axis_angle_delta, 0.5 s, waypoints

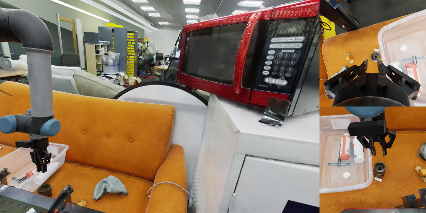R 394 118 177, -27 -18 -95, 14 96 -22, 31. Camera -121 -559 788, 93 17 -34, 21 -98 8

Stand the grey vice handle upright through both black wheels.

position: 1.8 15.6 5.7; rotation: -0.25 -0.34 -0.91 29.6
